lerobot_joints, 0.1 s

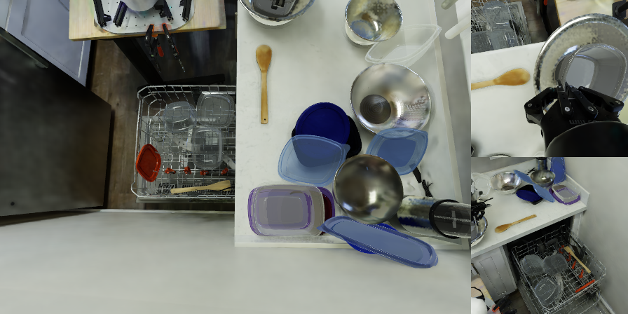R joints 55 15 8 -108 2 116 -12, 248 517 97, -14 -11 -98, -96 26 10, 8. Camera 859 327 752, -15 2 -99, 9 100 0
{"j1.pos": 54.9, "j2.pos": 15.2, "j3.pos": 8.4, "j4.pos": -108.4, "j5.pos": 1.8, "j6.pos": 115.5, "j7.pos": -11.9, "grip.pos": 10}

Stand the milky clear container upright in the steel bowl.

{"j1.pos": 55.1, "j2.pos": 15.4, "j3.pos": 8.3, "j4.pos": -110.2, "j5.pos": 1.1, "j6.pos": 119.1, "j7.pos": -11.0, "grip.pos": 0}
